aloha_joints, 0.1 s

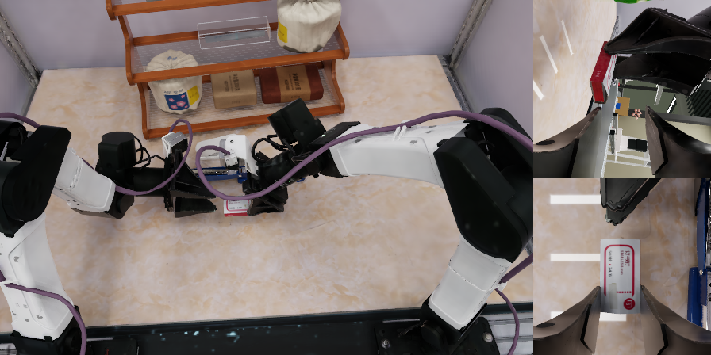R joints 37 99 58 -13 -38 -40, 263 3 82, -1 77 -63, 100 0 -2, 38. L joints -12 113 37 47 76 -63, 266 77 96, 0 -99 -12, 3 -12 99, 44. Camera -128 -8 745, 56 -3 -83, -6 -100 0
[-0.207, 1.970, 0.652, 0.814, 1.334, -1.102, 0.49, 0.653, 1.727, 1.015, -0.229, -0.663, -0.695, 0.42]

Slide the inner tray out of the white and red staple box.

[-0.238, 2.003, 0.648, 0.942, 1.289, -1.191, 0.50, 0.653, 1.727, 1.015, -0.229, -0.663, -0.695, 0.38]
